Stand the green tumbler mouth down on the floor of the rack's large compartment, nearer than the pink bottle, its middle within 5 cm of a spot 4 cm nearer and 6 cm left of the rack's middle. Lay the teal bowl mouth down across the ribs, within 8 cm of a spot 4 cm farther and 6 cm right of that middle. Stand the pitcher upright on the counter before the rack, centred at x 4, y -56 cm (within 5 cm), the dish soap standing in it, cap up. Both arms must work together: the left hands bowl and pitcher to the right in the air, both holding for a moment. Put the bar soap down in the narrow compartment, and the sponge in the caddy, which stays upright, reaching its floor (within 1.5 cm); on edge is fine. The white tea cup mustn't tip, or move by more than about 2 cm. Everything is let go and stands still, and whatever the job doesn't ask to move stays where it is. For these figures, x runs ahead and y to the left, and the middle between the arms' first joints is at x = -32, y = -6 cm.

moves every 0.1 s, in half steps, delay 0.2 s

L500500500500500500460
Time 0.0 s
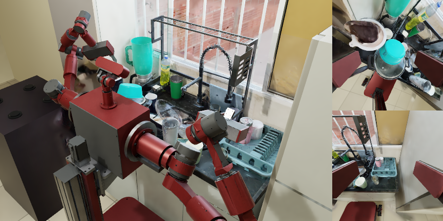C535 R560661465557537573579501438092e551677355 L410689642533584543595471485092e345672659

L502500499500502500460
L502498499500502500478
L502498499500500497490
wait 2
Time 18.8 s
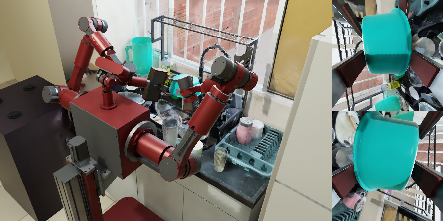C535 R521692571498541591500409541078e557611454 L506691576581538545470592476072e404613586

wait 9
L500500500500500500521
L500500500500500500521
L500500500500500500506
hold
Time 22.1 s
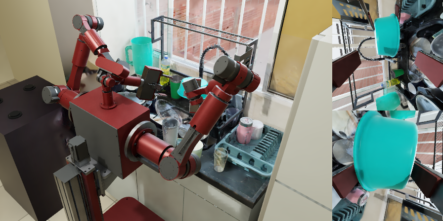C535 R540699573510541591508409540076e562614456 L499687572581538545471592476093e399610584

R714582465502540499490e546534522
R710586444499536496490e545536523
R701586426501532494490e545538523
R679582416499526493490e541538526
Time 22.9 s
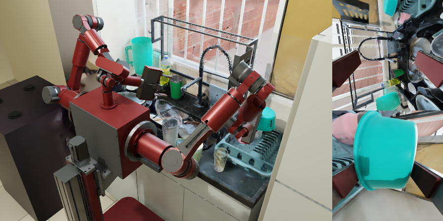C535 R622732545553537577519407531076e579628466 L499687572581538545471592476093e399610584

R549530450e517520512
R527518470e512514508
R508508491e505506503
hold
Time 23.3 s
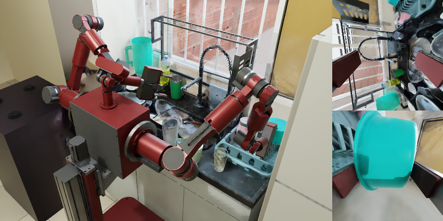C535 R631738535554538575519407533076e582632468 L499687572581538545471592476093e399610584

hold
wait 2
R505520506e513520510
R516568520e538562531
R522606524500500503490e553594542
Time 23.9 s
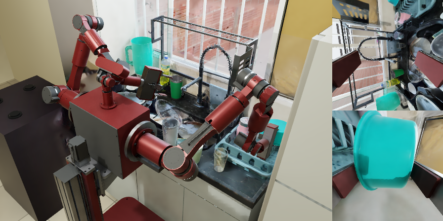C535 R633742537555537575519407533076e585638470 L499687572581538545471592476093e399610584

R519592513498502504490e541580531
R508544504e517536512
R500510500
hold
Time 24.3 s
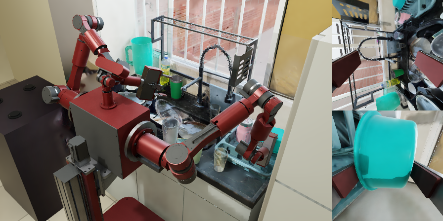C535 R635756539554539574520408533076e591648475 L499687572581538545471592476093e399610584

hold
hold
R500496500500500500514
R500494500500500500506
R502494499500500500508
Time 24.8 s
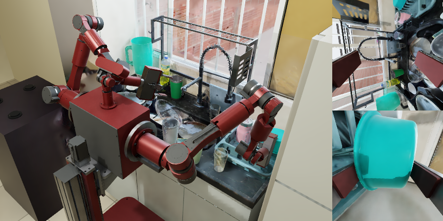C535 R636755539555539574520408533085e591648475 L499687572581538545471592476093e399610584

R500494500500500500508
R492492491
R485492481
R484494480
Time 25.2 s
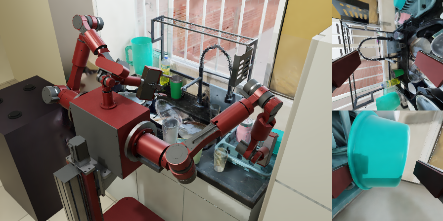C535 R634754538554539574520408533092e591647474 L499687572581538545471592476093e399610584

R491498486
R490496488
R486492483
R484490480
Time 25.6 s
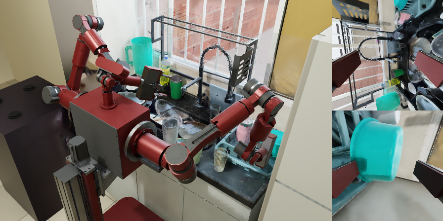C535 R632753535554539574521408533092e591646472 L499687572581538545471592476093e399610584

R489494486
R490474488
R487452485
R490432488500500500486
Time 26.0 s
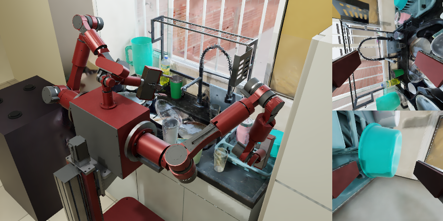C535 R629748531555538574520408533092e587640468 L499687572581538545471592476093e399610584

R494420492500500500486
R497450497500500500495
R500488500
hold
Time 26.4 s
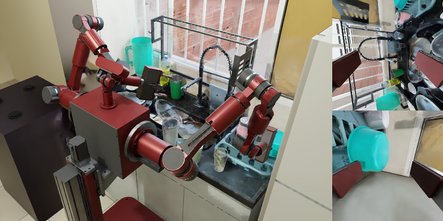C535 R628736530555538574520408532080e582631464 L499687572581538545471592476093e399610584

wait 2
L505498522490494498500e500504518
L520494582465474492500e498514564
L532504660437448487500e494534616
L530532736417426480500e490560658
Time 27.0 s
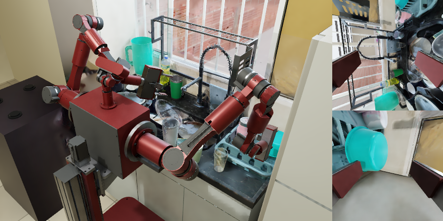C535 R628736529555538574520408533080e581630464 L500686579578540548476590463093e398613593

L506582792406410476500e479588683
L465638821405400479500e466614686
L467598690447442492500e478574606
L441620675454442494500e474580591
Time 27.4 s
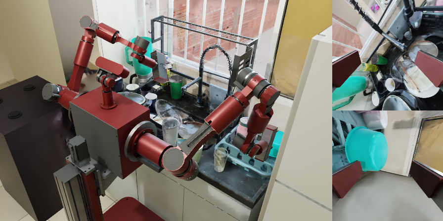C535 R628736529555538574520408533080e581630464 L501701638551565555531546417093e394627622

L401674723443418490500e460608610
L423624643466448497500e472574570
L432598594477462498500e474556547
L437588585479464496500e478550539
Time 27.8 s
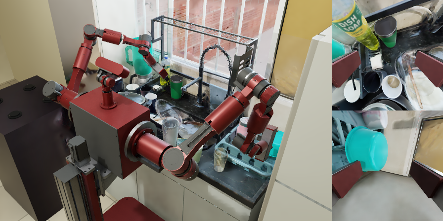C535 R628736529555538574520408533080e581630464 L486728673532580551567519428093e388644643

L465548539490484500500e488526520
L494510505
hold
hold
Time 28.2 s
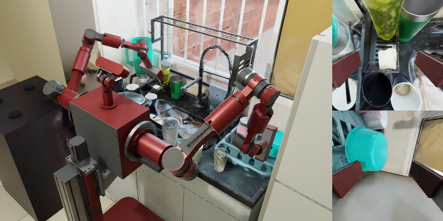C535 R628736529555538574520408532080e581630464 L479739683525584548577512437093e385651648

hold
L500498500500500500460
L500500500500500500460
L500500500500500500460
L500500500500500500468
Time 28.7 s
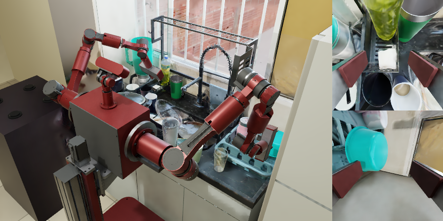C535 R628736529555538574520408532080e581630464 L479739683525584548577512437057e385651648

L500500500500500500487
L500500500500500500495
hold
hold
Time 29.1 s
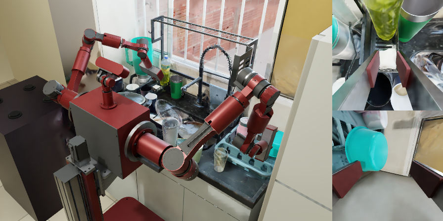C535 R628736529555538574520408532080e581630464 L479739683525584548577512437026e385651648

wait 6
L502526509e507514505
L504578520e520540515
L504590520e521546516
L501548507e512524508
